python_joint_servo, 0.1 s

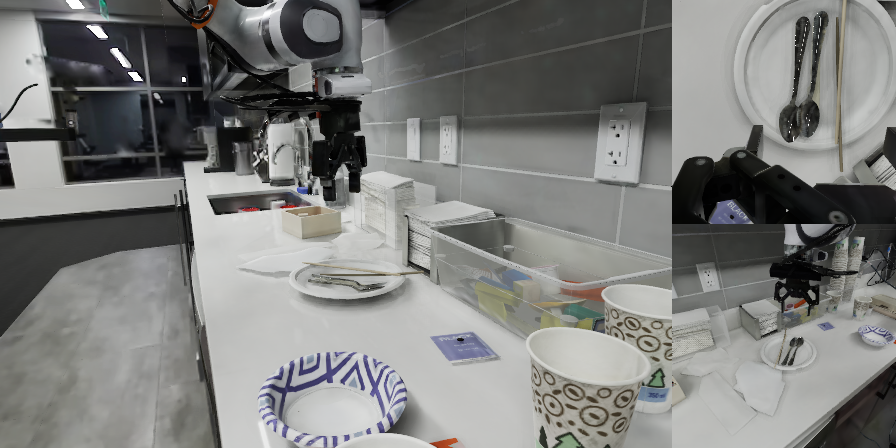R joints 18 19 -15 -97 5 116 73, 651 56 178, 1 0 -100, 95 32 1, 88. Camera 142 -521 302, 63 74 -22, 76 -65 -4
arm.servo_j([0.315, 0.325, -0.260, -1.687, 0.085, 2.026, 1.278])
arm.gripper.move(0.088)

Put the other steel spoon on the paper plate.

arm.servo_j([0.314, 0.332, -0.259, -1.678, 0.081, 2.022, 1.290])
